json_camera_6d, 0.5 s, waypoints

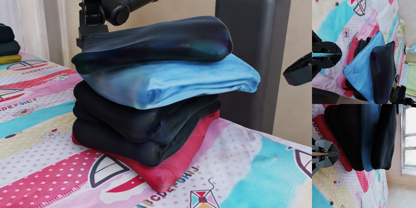R -139 -103 851, 29 71 -64, -95 13 -29, 0. L 233 -47 557, -81 49 34, 17 -36 92, 0. Camera 331, 0 -93 -36
{"right": {"position": [-0.139, -0.103, 0.851], "rotation": [0.124, -0.695, -0.708, -0.949, 0.125, -0.290], "gripper": 0.000}, "left": {"position": [0.233, -0.047, 0.557], "rotation": [-0.569, -0.795, -0.211, 0.167, -0.363, 0.917], "gripper": 0.000}}

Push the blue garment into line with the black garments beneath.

{"right": {"position": [-0.117, -0.098, 0.855], "rotation": [0.165, -0.716, -0.678, -0.914, 0.147, -0.379], "gripper": 0.000}, "left": {"position": [0.229, -0.040, 0.572], "rotation": [-0.555, -0.816, -0.162, 0.259, -0.354, 0.898], "gripper": 0.000}}
